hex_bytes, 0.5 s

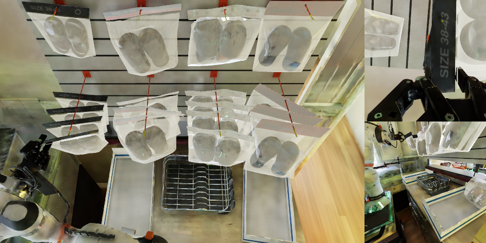R -495 845 535, 23 -2 97, 7 100 0, 40. Camera 1504, 0 80 59, 100 0 0

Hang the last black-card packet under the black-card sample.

7F98088137F0801809FFF
